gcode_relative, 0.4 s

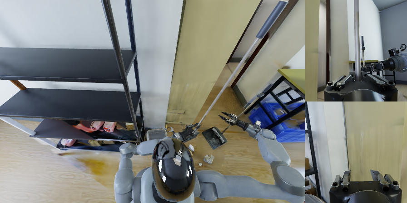R 475 -521 686, 73 68 -13, 68 -73 -4, 48. L 385 -318 696, 43 -88 20, -90 -44 -2, 12. Camera -49 64 1491, 65 -2 -76, -3 -100 -1

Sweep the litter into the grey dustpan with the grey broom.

T1 G91 G1 X-16.7 Y41.2 Z24.9 A1.5 B-1.7 C4.6 S48.2
T2 G91 G1 X0.0 Y0.0 Z0.0 A0.0 B0.0 C0.0 S0.0
